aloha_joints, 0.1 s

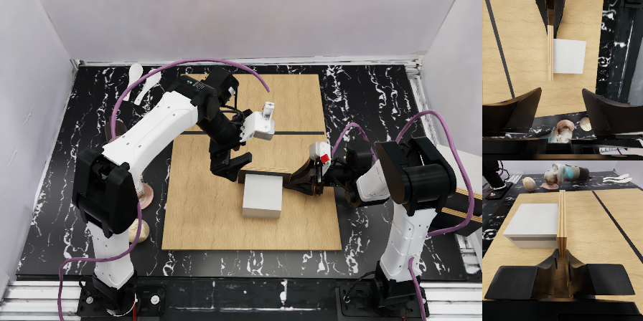R joints 11 114 32 55 -74 -25, 303 -100 34, 9 99 -12, 100 -9 0, 13. L joints -33 108 100 -69 33 54, 290 41 160, -12 -56 -82, -99 4 12, 90. Camera -185 28 953, 51 0 -86, 0 -100 0
[-0.569, 1.888, 1.743, -1.199, 0.571, 0.939, 0.99, 0.184, 1.995, 0.558, 0.954, -1.300, -0.441, 0.14]

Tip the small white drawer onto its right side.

[-0.576, 1.929, 1.772, -1.151, 0.466, 1.002, 0.99, 0.184, 1.995, 0.558, 0.954, -1.300, -0.441, 0.00]
